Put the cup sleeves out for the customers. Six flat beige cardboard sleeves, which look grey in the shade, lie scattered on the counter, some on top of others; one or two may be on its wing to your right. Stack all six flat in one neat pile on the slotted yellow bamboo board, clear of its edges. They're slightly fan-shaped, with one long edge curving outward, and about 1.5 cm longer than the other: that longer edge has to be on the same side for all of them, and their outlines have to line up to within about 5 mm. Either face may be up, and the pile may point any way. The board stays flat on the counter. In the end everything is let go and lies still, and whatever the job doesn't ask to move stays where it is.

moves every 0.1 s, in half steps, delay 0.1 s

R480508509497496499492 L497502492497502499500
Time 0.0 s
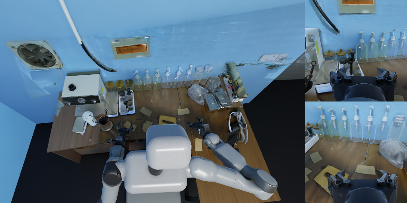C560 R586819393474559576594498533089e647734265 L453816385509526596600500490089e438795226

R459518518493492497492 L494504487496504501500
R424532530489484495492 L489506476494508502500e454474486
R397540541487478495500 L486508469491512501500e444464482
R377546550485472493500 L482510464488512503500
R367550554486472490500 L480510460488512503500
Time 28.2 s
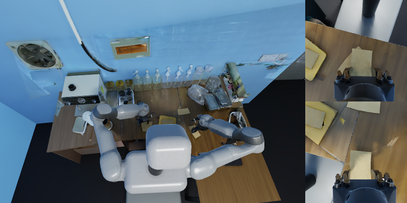C560 R600858379496600508589500545061e641718320 L486858391503600492405500470062e422731359

R428500576501444497490e401442635 L466500499500578500490
R425498564501442494490 L467500501500578500490
R414498554501444494490 L462500502498578501490
R403500539501444497490e396472588 L462498502498578501490
R396500532500444500490e390472580 L462498502500578500490e542420515
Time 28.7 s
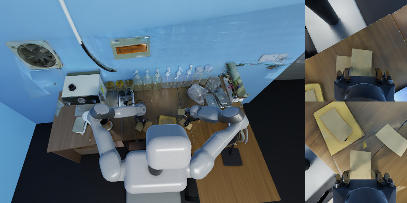C560 R580857396493600506557500582061e621709347 L478858391497600492410501543061e420728358

R401500519499444496490 L457498501499580503490
R398500514501444497490 L452498501501580504490
R400512503500448500490 L457518498499578503490e534464508
R408524500502454499490 L463534499500578500490e551470514
R431528494500466500490 L458540499501572504490
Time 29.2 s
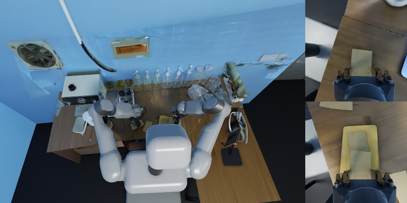C560 R556859400491600502513499599061e599706361 L469860392494600497464501593061e427715360

R449524493500476500490 L461538503501564504490
R474518498499488498490 L473532504499550503490
R483510497500494500490 L478526500499534503490e493520500
R491504501 L488516503501520502490e478522496
R494502499 L498510501501508497490
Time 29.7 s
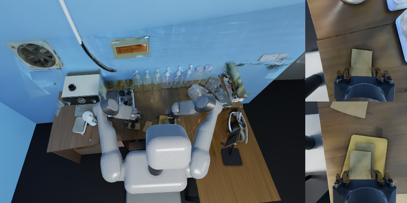C560 R548863399492600501499499600061e590709365 L462868391491600501511500599061e433716362

R494500499 L502504503
R496500501
R496500501
hold
hold
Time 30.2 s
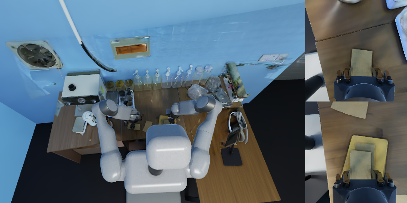C560 R547863399491600501498499600061e590710366 L462869392492600501513500599061e431717362

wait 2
R480504514500498500508
R459506525
R466514521
R485520510
R500516500
R500504500
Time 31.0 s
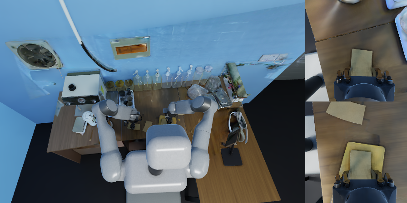C560 R541866403491600501497499600062e585713368 L462869392492600501513500599061e431717362

hold
hold
R501500502499500498514 L500500500500500500514
R501500502499500498508 L500500500500500500510
L500500500500500500506
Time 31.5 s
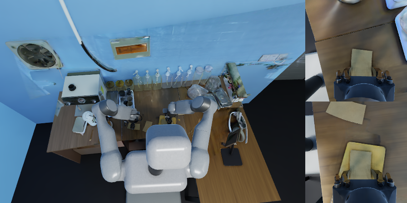C560 R541866403492600501497499600068e585713368 L462869392492600501513500599066e431717362

hold
hold
hold
R503488501500500500506 L503488501500496500506
R505474504500500500506 L504474499500494500506
R522460519 L519460499498480494505
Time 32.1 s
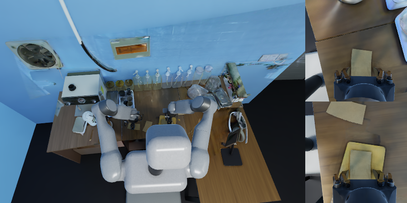C560 R541865403492600500497500600073e585712368 L462868392492600501511500599073e430717361

R539454529500496500500 L531456496499466488500e456488482
R563466546503494501500 L548460499503448483500e442502479
R579480562503494501500 L564466495503436479500
R593492565502494499500 L572480492505430475500
R595496568502494499500 L574494491507426476500
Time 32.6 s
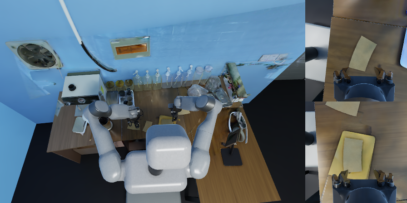C560 R554858412491600499491500600075e590708365 L472858393505600503467498594076e419717357

R596502565501492497500 L576502484511426478500e474544491
R597502567501492497500 L579500485513428479500e494542499
R588516561502494499500e517548503 L570514481514436485500
R582532556502496499500e513562505 L564530483514440488500
R561536536 L551534479509456492500
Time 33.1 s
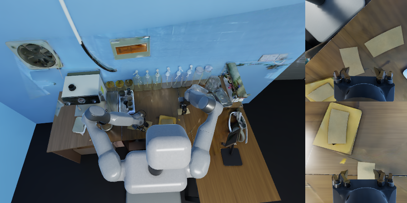C560 R576859428491600499484499599075e593715366 L489859394513596525414498551076e413730354

R545530527502498499500 L542526483507470493500
R523520516 L523516491505482497500
R513512508 L513512491500494500500
R502504503 L505504497
hold
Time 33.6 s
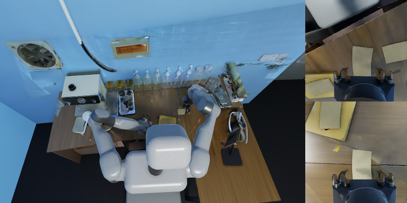C560 R584864433492600500483499598075e593725366 L495864392511594532406499533076e417741356

hold
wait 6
R508518504500496500500 L497516499
R515536511500492500500 L494532499501500497500
R513536505 L495532496
R506524501 L493522497
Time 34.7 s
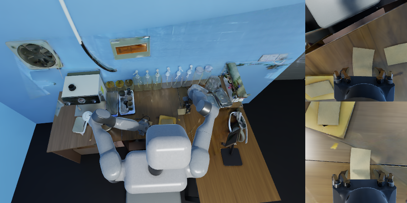C560 R585868434491600499479499598075e592729367 L496868391512594532406500533076e418743356

R500512500 L497512502
R500508500 L500510500
R500508500 L499508498
R498506501 L499508498
R498504501500502500492 L499504498500500500492
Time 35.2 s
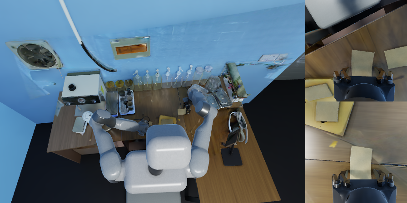C560 R586871434492600499479499598075e591732367 L495870392512594532405501533076e418745356

R499504498498502501492 L499502498500500500492
R498502497498500501484 L501502497498500501484
R498504494499500498484 L499504496498500501484
R500502493499500498487 L501502494500500500486
R500502493498500501491 L500500493500500500491
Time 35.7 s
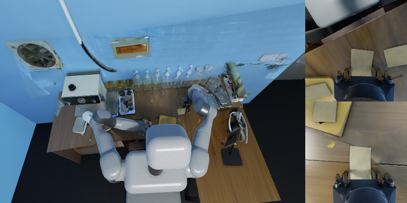C560 R585870435492600500480499598061e591732367 L495870392511594533405500532062e418744356

R498488489498500501492 L500486493498504501492
R498474489499500498492 L499474496498506501492
R479458483500502500490 L501462502500520500490
R461452475501506502490 L503458498500534500490
R437456454500508500490 L501474502500552500490
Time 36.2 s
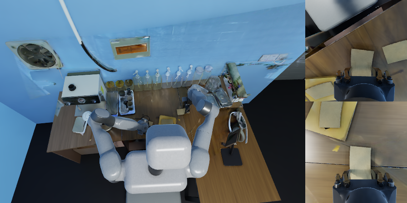C560 R582865432492600499481500598061e592725367 L496865391514594531410500543061e417740356

R418460440500510500490 L504490499500568500490e482462495
R402468427499508503490 L495500503501572502490e491464497
R398474425499508503490 L496500505501574502490
R404494430498508501490 L496500508501574502490
R411512437498506501490 L497500509501576502490
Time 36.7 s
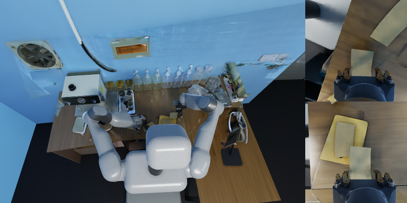C560 R562859417492600500491499600061e593711365 L499863389532594514455501589061e416730356

R436522452498504501490 L496512512504570502490
R454524461e496516505 L496526512504562502490
R475518478500502500490e502514503 L496530508501546502490
R485510486 L495526511501532502490e520524508
R497504495 L496518508501518502490e504524502
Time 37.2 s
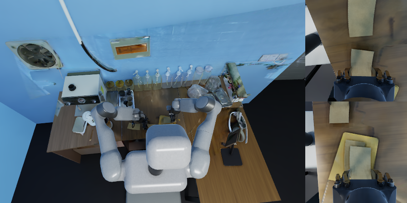C560 R549863408492600500493499600061e590712366 L500867389534594496510500600061e427727361

R499502496 L501510504500508500490
hold
hold
hold
hold
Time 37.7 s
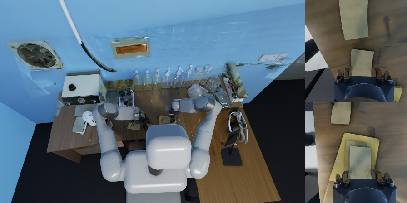C560 R549863407492600500493499600061e590712366 L499869390534594494516500599061e427729361

R484504484500506500508
R470506470500512500500
R472514470498506501500
R487520485
R497514495
R497504499
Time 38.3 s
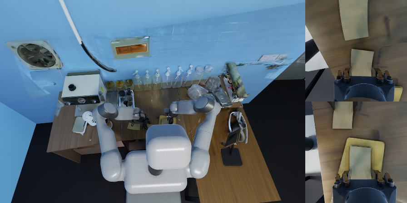C560 R545866403492600500499500600062e590714367 L499869390534594494516500599061e427729361

hold
hold
hold
R499500503500502500514 L500500500500500500514
R499500503500502500508 L500500500500500500510
L500500500500500500506
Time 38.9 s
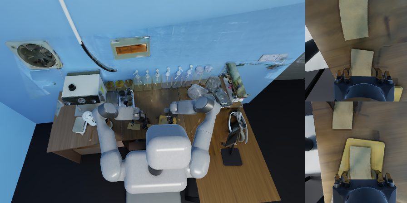C560 R544866403492600500499500600068e590714367 L499869390534594494516500599066e427729361

hold
hold
hold
R497488499500500500506 L499486498500498500506
R494474499501500502506 L497474495500498500506
R474460494501502504500 L487460477500496500505
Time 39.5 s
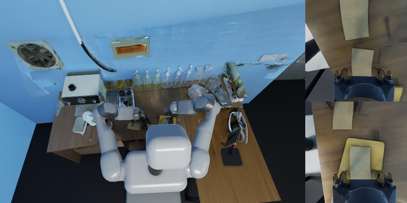C560 R544865403492600501499499600073e590714367 L499868390534594494516500599073e426728361

R462454490501504504500 L477456460500494500500
R434466485500506507500 L464460430500492500500e431464467
R417482482501508509500e473490506 L455464412499490498500e420468458
R407494474500508510500e464500510 L453468396498490497500
R406498469500506510500 L451470396499490498500
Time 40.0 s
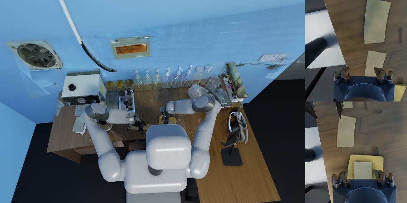C560 R530858400486599502506499600075e588710366 L490858377534594498508499600075e412719353

R404500469501508512500 L450460391497488499500
R404502466500508510500 L449448394498488501500
R411516469500506510500e457524515 L456446404499490498500
R416530473500506510500e452532516 L461452411499492498500
R443534476499504506500 L471464433500492500500
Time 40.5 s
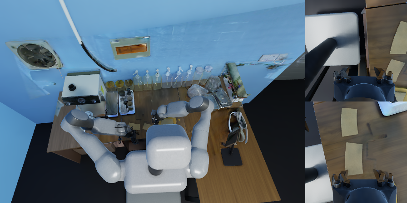C560 R507859394477597505514499599075e580714369 L477848353534594501498499600075e394711338

R456528482 L482472449e460490445
R474518491499502503500 L490482471e474496465
R484510494 L494490485499498498500
R496506498 L499496496
hold
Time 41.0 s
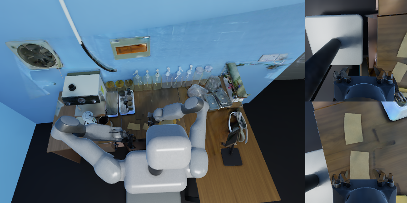C560 R499864391475597505516499599075e575720371 L472843344534594502495500600075e386708327

hold
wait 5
R499516498
R501532497500496500500
R502532496
R504522495
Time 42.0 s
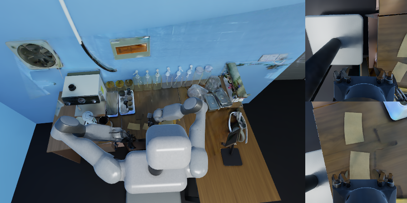C560 R499868391474597505515499599075e574723371 L473843344534594502495500600075e386708327

R501512497
R502510499
R503508501
R503506501
R502504499502500499492e509510499
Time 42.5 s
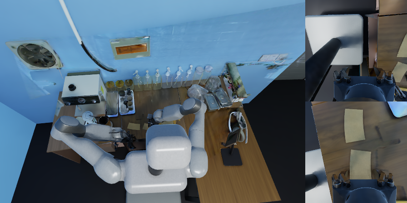C560 R499870391474597504515499599075e574725371 L473843344534594502495500600075e386708327

R502502499502500499492e509510499
R502502496500500500484
R505502497499500498484
R506502498499500498486
R507502500499500498491
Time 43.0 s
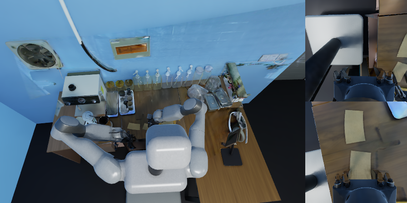C560 R498870390474596505515499599061e575725371 L473843344534594502495500600075e386708327

R510488500499500498492
R514474500501500497492
R534460508502498499490
R555454513500494500490
R592458522500492500490
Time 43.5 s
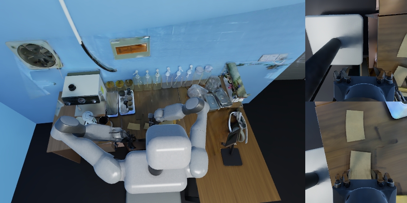C560 R502865390475597504513499599061e578721370 L473843344534594502495500600075e386708327

R615462526502490499490
R633474528502490499490
R634480530500490500490
R629498526499492498490
R617510526502494499490
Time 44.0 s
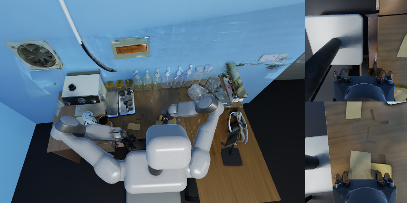C560 R530858396474596501501500600061e594711364 L473843344534594502495500600075e386708327

R587518518502496499490
R564520512501498497490
R535516505
R521512503
R509506499
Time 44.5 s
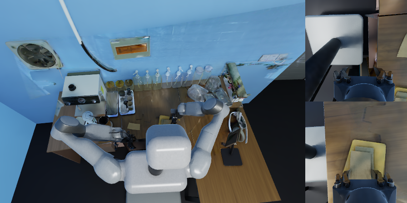C560 R546862399474597501498499600061e600711362 L473843344534594502495500600075e386708327

R506502498
R503502498
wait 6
R477504513500498500508
R455506526
R460512523
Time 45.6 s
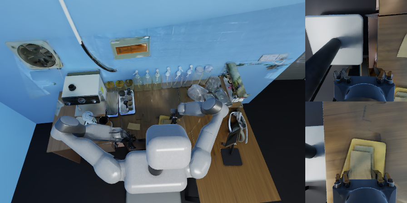C560 R545863401475597500497499600061e599712362 L473843344534594502495500600075e386708327

R478518510
R494514502
R494504502
R495498503
R496498501
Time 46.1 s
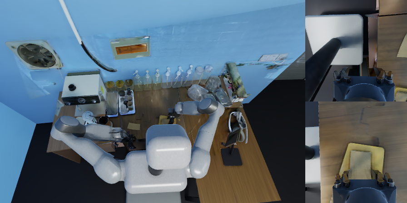C560 R541866403475597500497499600061e595715365 L473843344534594502495500600075e386708327

R496498501
R497500502
hold
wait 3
R500500500500500500514
R500500500500500500508
